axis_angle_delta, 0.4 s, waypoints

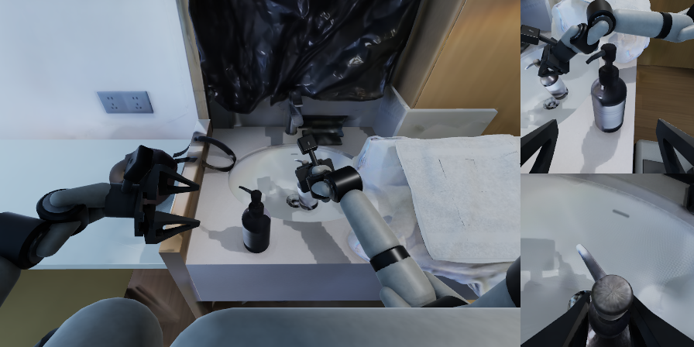R 610 -81 -6, 76 15 -63, 32 -93 16, 30. L 356 179 166, 17 -94 -30, -98 -18 -1, 81. Base. Camera 65 59 538, 70 0 -71, 0 -100 0

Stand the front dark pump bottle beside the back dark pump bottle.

right position: -5.5 0.4 15.3; rotation: 0.55 -0.18 0.82 22.6; gripper: 0.0
left position: -0.1 -0.1 0.0; rotation: 0.43 -0.51 -0.75 0.1; gripper: 8.1
base: 0.0 0.0 0.0
